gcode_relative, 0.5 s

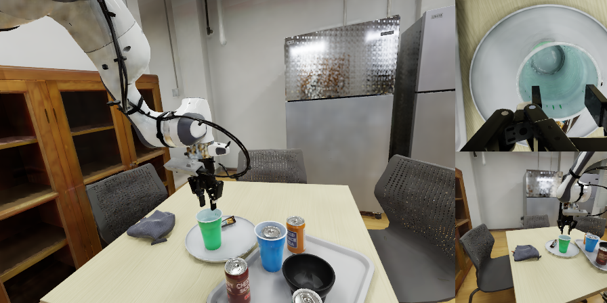R 601 -42 160, 0 0 -100, 34 94 0, 45. Camera -12 -339 501, 92 32 -24, 30 -95 -10

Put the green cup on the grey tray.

G91 G1 X2.1 Y-0.4 Z-14.1 A0.0 B0.0 C0.0 S54.3
